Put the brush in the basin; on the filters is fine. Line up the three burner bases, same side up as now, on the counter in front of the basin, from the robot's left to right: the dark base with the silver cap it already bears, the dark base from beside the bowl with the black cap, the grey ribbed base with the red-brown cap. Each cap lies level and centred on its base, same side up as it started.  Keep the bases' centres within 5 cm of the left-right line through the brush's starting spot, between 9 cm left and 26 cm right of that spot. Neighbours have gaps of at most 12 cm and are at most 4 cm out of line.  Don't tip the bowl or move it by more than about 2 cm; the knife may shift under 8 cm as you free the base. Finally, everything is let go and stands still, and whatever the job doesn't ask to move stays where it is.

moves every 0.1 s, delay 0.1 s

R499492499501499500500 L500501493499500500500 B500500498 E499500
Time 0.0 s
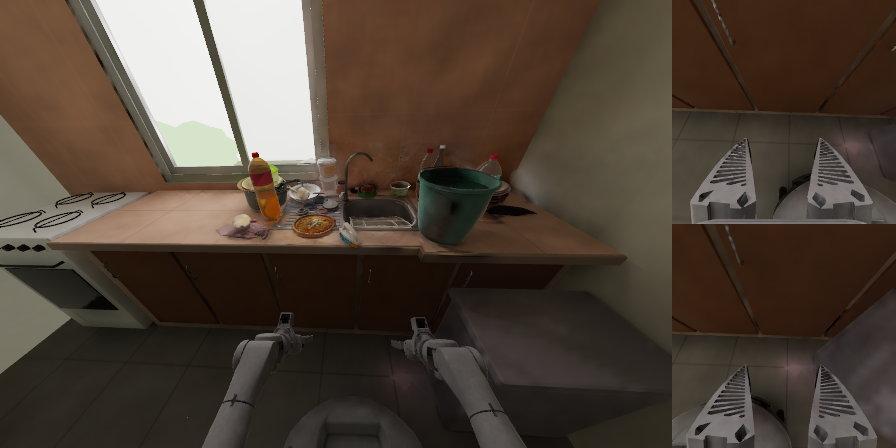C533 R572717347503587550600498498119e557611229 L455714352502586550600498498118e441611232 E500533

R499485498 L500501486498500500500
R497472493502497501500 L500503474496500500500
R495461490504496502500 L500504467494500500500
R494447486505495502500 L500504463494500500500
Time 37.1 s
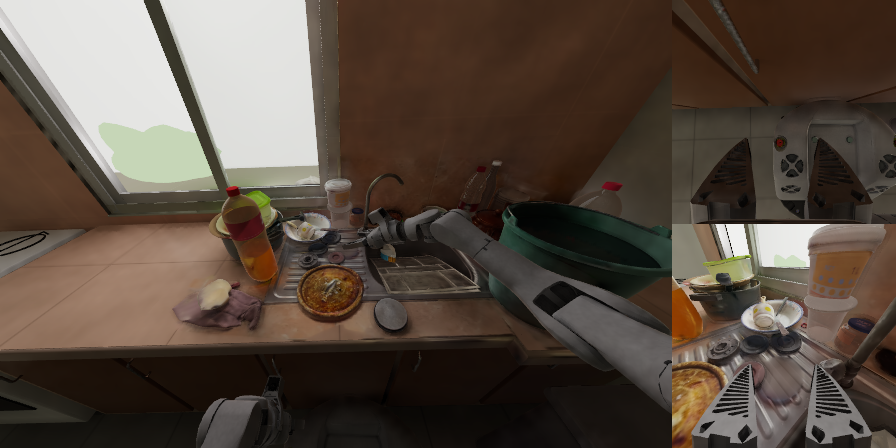C533 R513626411436556552564502577105e594584288 L452717289500599517600500498118e439599205 E500533

R497497504
R498498501
R499498501
R499499501
R499499501
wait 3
R494503505
R488506510500502500500
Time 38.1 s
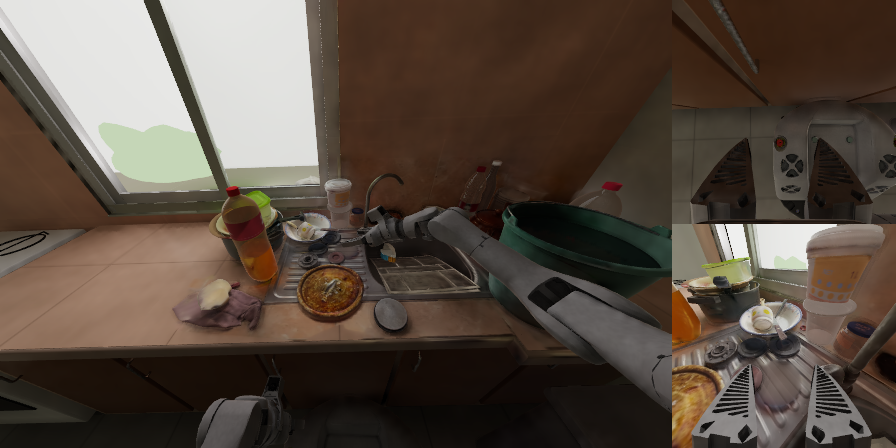C533 R512625414436556553564501577105e592584290 L452717289500599517600500498118e439599205 E500533

R480509517500504501500
R475513521500504501500
R473513521500504500500
R474511521500504500500
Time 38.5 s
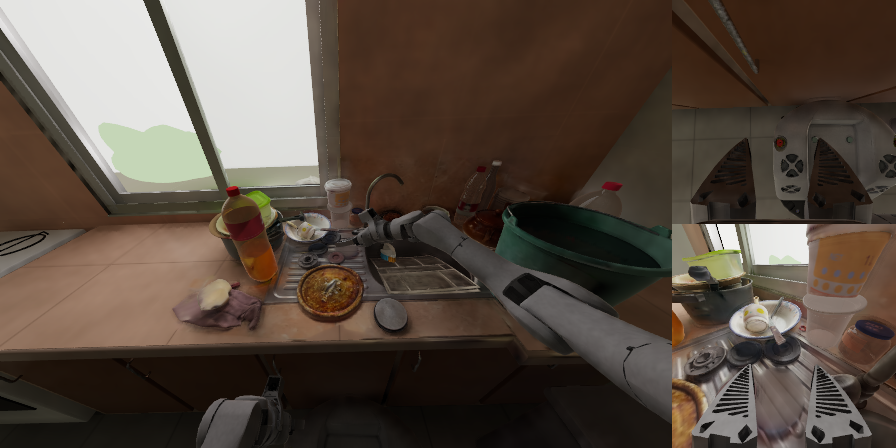C533 R506630419438556555567502574105e585584293 L452717289500599517600500498118e439599205 E500533

R478511518
R482511516
R484508514
R485505512
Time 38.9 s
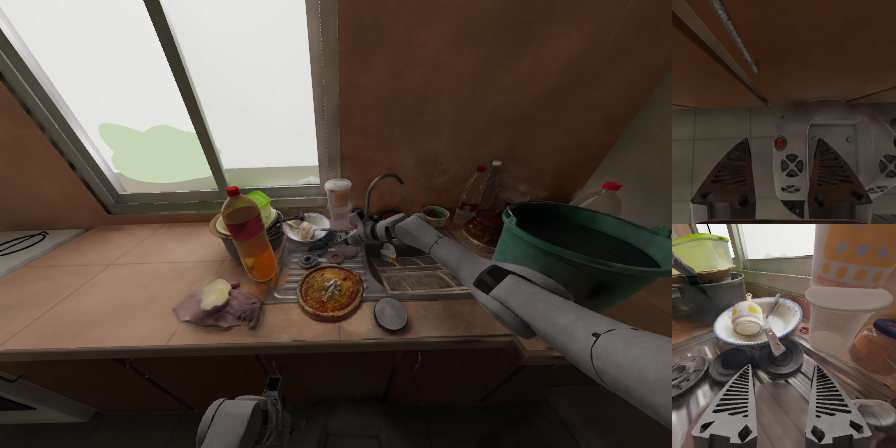C533 R497636428440556557570501572105e572582298 L452717289500599517600500498118e439599205 E500533

R487502511
R489500510
R490499508
R491498507
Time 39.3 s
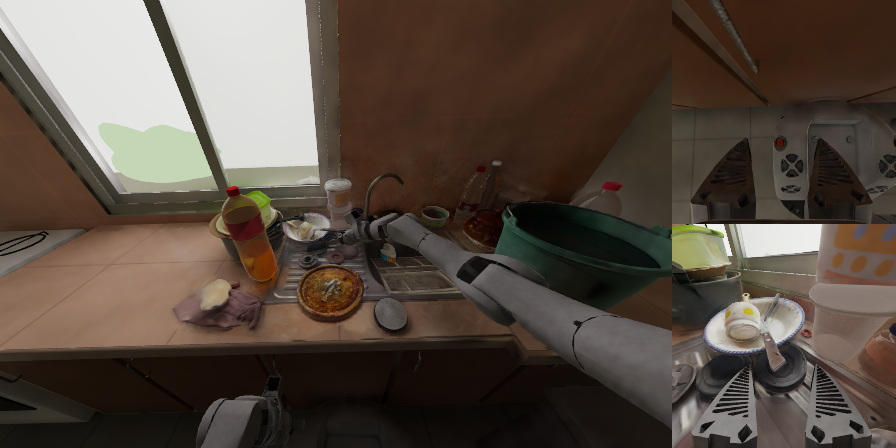C533 R493638432440556557570502572105e565579302 L452717289500599517600500498118e439599205 E500533

R494499504500500500495
R497498502500500500495
R499499501500500500492
R501500501500500500492
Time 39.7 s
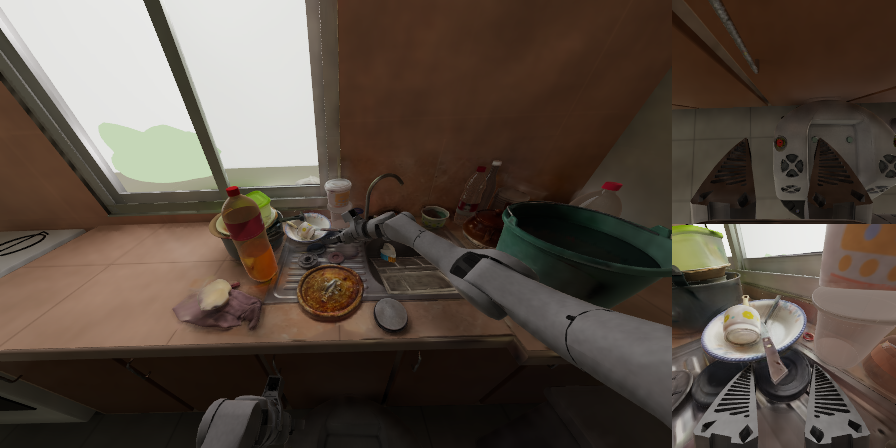C533 R491637433440556557570502572100e563577303 L452717289500599517600500498118e439599205 E500533

R501501500500500500492
R501501500500500500495
R500501500500500500495
R500501500500500500506
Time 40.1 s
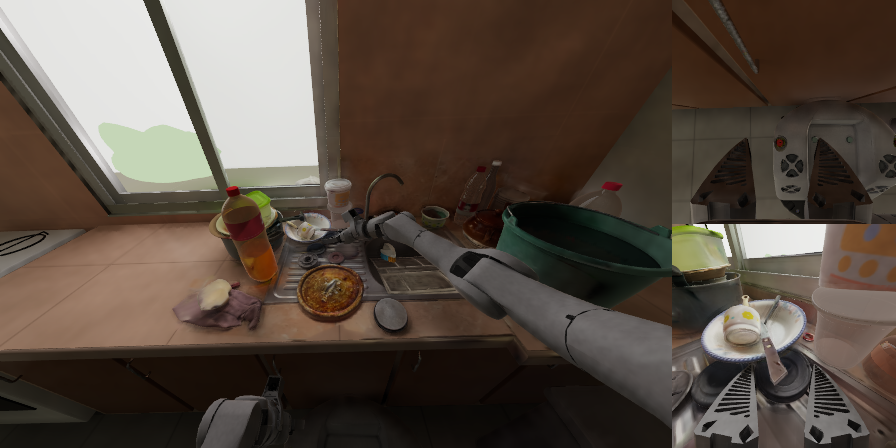C533 R491637433440556557570502572099e562577303 L452717289500599517600500498118e439599205 E500533

hold
hold
hold
R505499496
R509498492
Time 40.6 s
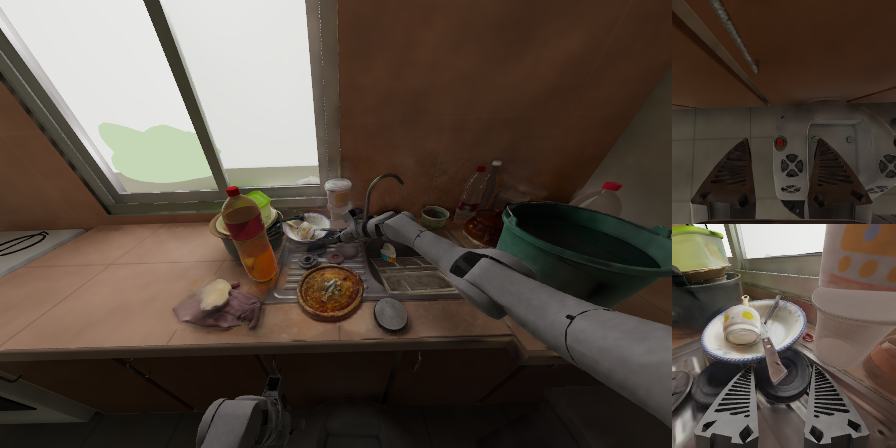C533 R491637433440556557569501572099e563578303 L452717289500599517600500498118e439599205 E500533

R514498488
R518499485
R523498480
R527497477
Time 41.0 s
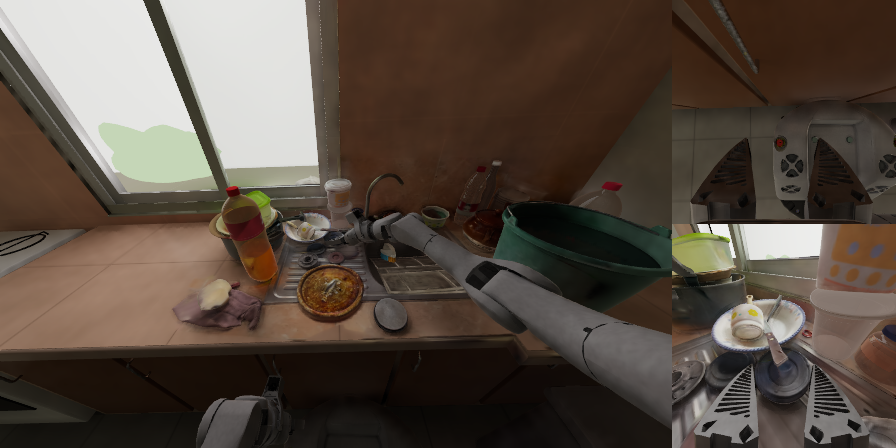C533 R496635428440556557569501572099e572582299 L452717289500599517600500498118e439599205 E500533

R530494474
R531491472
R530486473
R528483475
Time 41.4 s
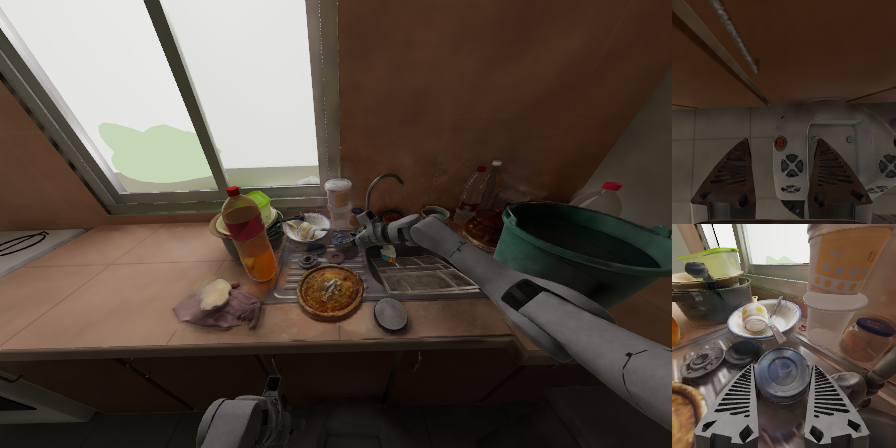C533 R506630418440555557569501572099e585587290 L452717289500599517600500498118e439599205 E500533

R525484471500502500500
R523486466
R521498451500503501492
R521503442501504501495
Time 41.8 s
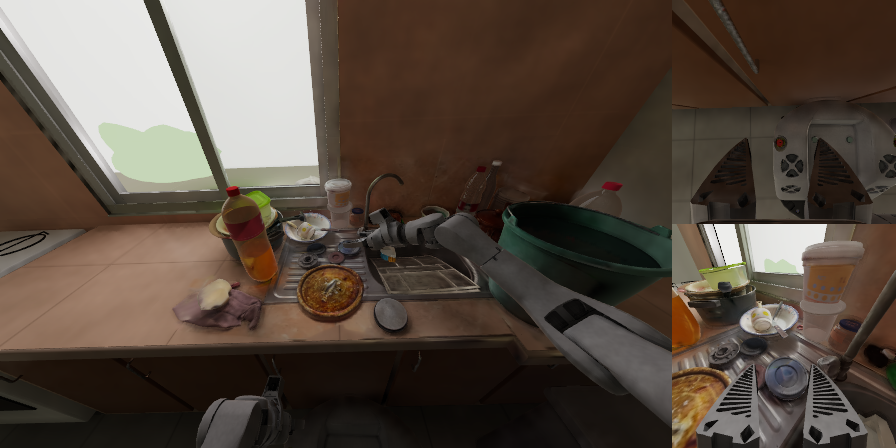C533 R516621406441554560571501570092e596589280 L452717289500599517600500498118e439599205 E500533

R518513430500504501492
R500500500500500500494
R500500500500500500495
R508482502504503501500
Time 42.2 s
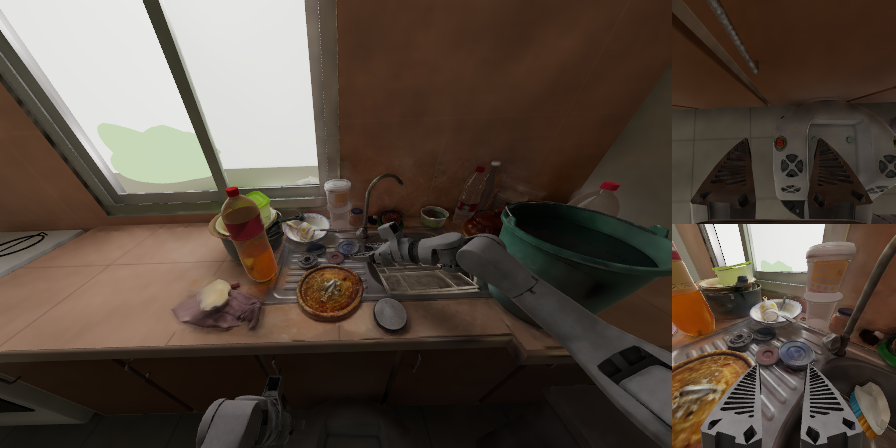C533 R520622394442552563574500568081e603593266 L452717289500599517600500498118e439599205 E500533

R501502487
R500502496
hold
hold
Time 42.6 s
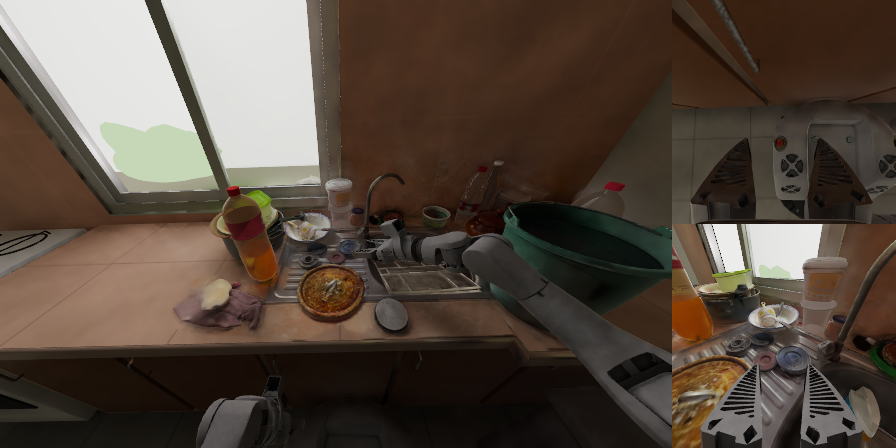C533 R521620392443551564575499566080e604593265 L452717289500599517600500498118e439599204 E500533

hold
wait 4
R499501502499504500505
R497501503499509500505
R490502503498515500515
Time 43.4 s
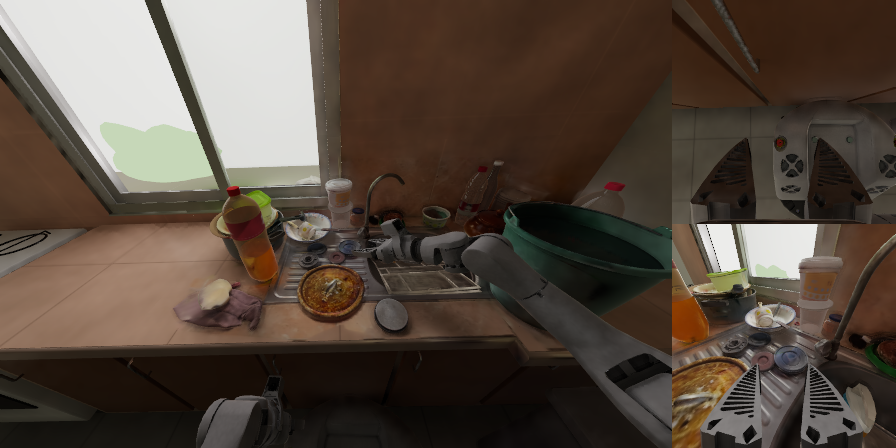C533 R522620393447552567578499563083e600595265 L452717289500599517600500498118e439599204 E500533

R486503504497520501513
R482502503496521502518
R481502503496522502513
R480501503497521502508
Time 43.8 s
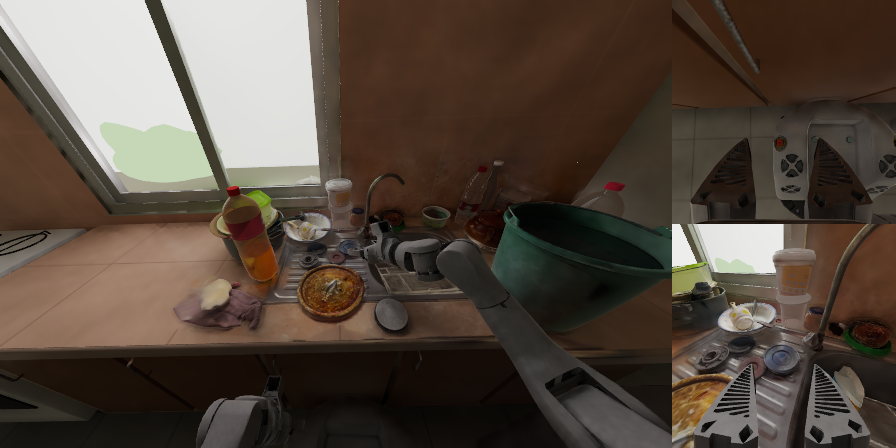C533 R521622396470555578593500536103e579603264 L452717289500599517600500498118e439599204 E500533

R479502502497520502500e431501496
R483502502497515502500e449496497
R486499502498510502500
R492497503500505501500
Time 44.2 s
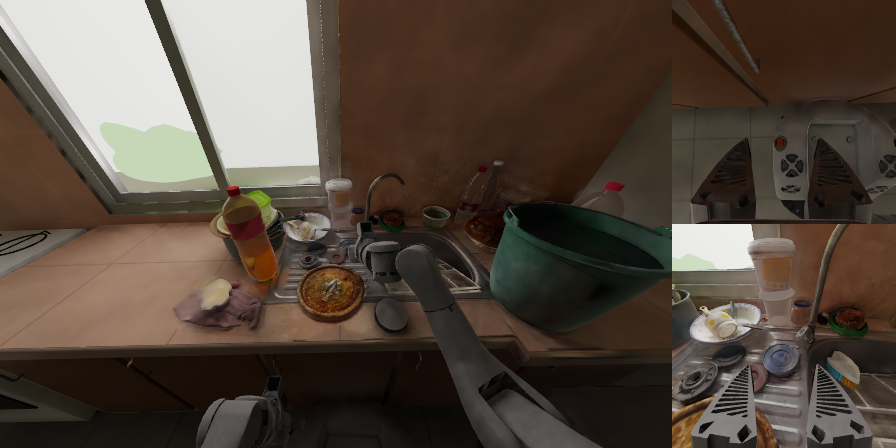C533 R516624397490558581599502510108e555604263 L452717289500599517600500498118e439599204 E500533

R493496501
R498497501
R498497501
R498497501
R498497501
R498498501
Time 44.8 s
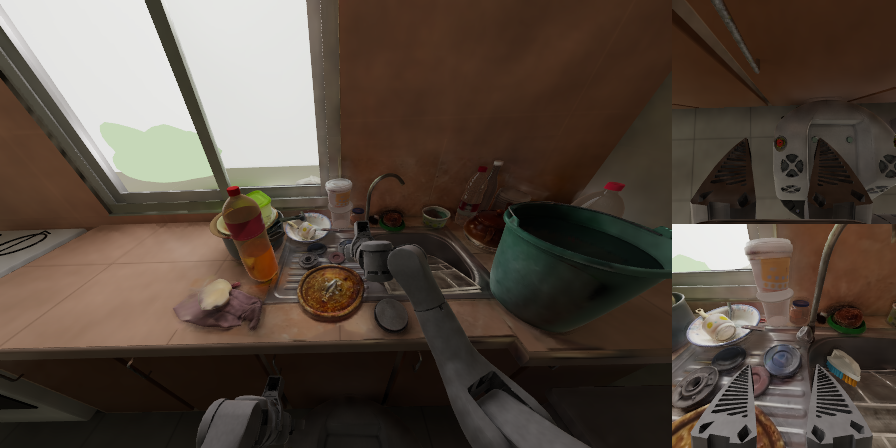C533 R515624397492558581600503508108e551604263 L452717289500599517600500498118e439599204 E500533

R499498501
hold
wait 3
R499505505500502500500
R498510510500504500500
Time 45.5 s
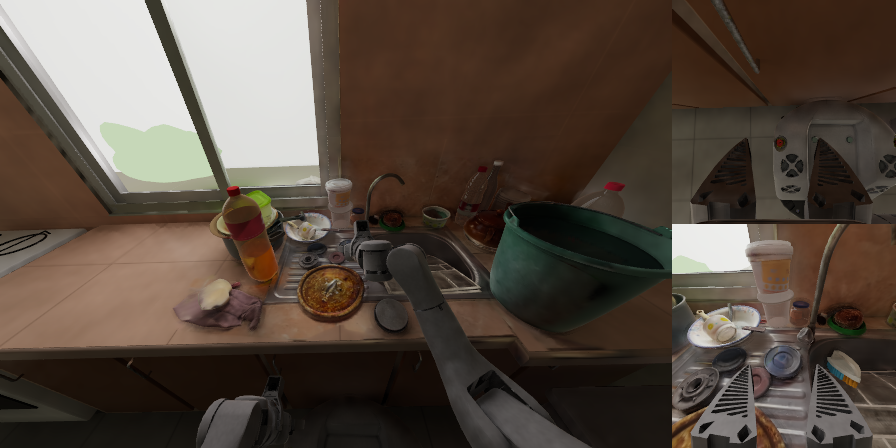C533 R515624398493558581600503507108e550603263 L452717289500599517600500498118e439599204 E500533

R496517516500507500500
R496521521500510500500e471491501
R496520521500508500500e472490502
R491518517499504502500
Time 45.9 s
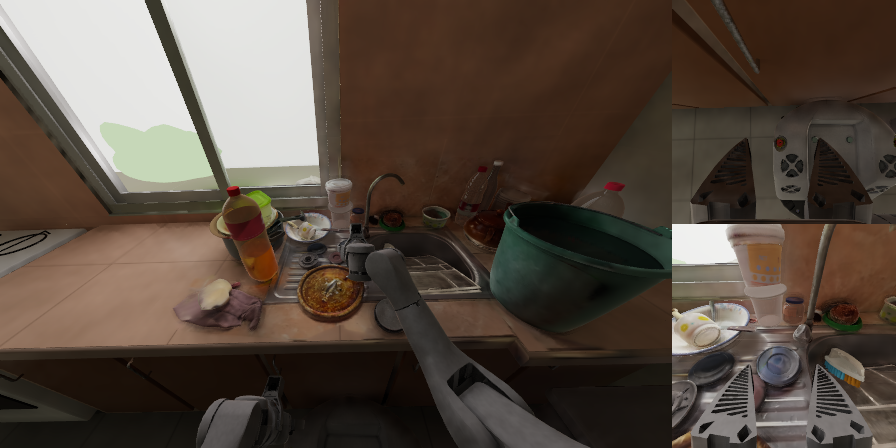C533 R514631405502558582600501497108e545602264 L452717289500599517600500498118e439599204 E500533

R498515516
R501512515
R502507510
R503504505
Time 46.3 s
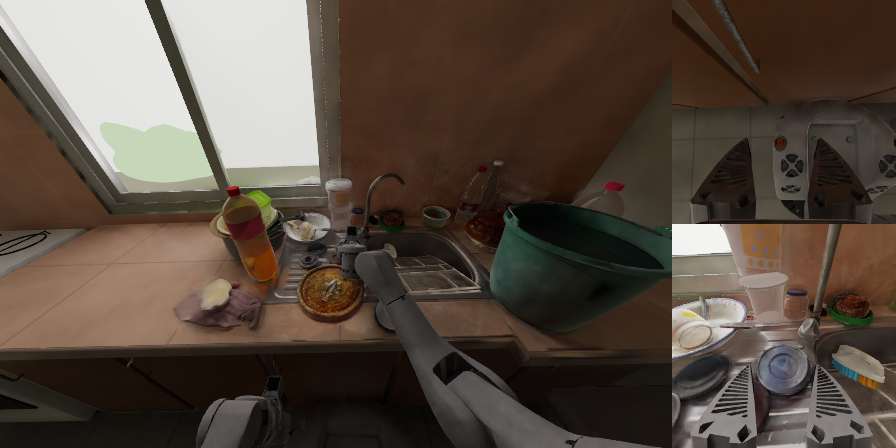C533 R512637411503558581600503494108e541599267 L452717289500599517600500498118e439599204 E500533

R502503502e496499497
R502503502e495499497
R500505499500500500495
R502504498500500500495
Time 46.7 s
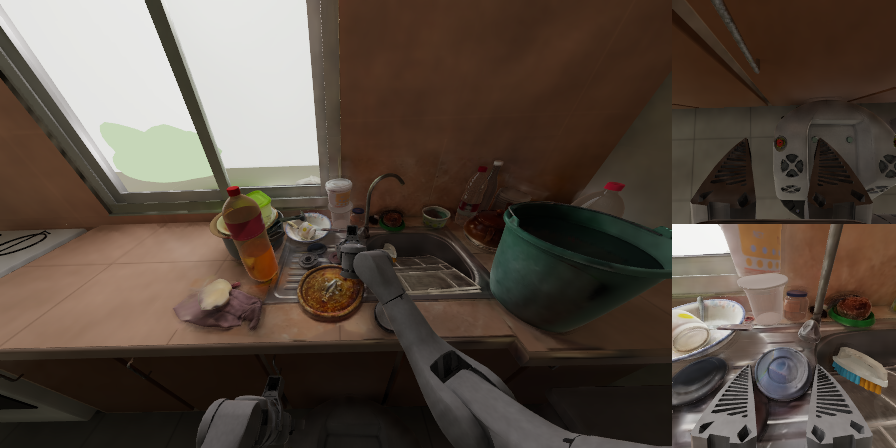C533 R513637413503557582600502494107e540599268 L452717289500599517600500498118e439599204 E500533

R501503498499500500492
R501502498499500500492
R501502499500500500492
R502501499500500500492
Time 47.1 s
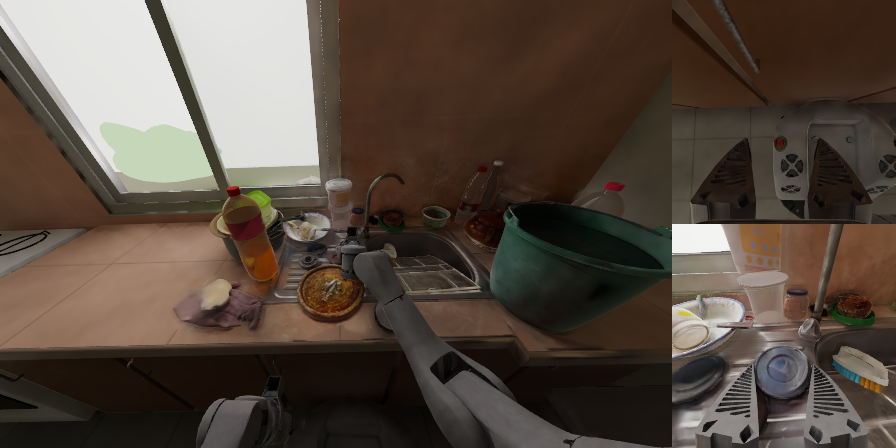C533 R513638412503558582600502494097e540599267 L452717289500599517600500498118e439599204 E500533

R501501499500500500495
R500501499500500500495
R500501499500500500506
hold
